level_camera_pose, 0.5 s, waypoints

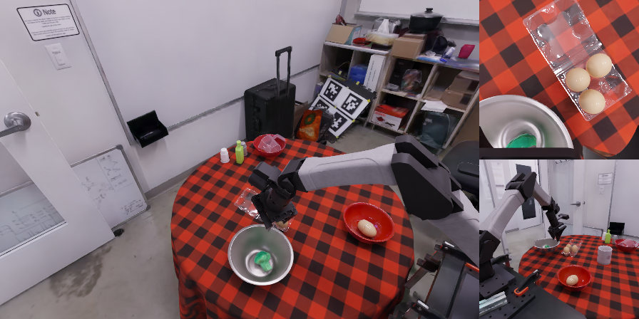R 85 641 457, -15 92 35, 90 -2 44, 56. Camera 761, -3 63 78, 100 5 0
R521660364485592535590498544056

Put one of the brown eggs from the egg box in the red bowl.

R533662377483592536589498547055
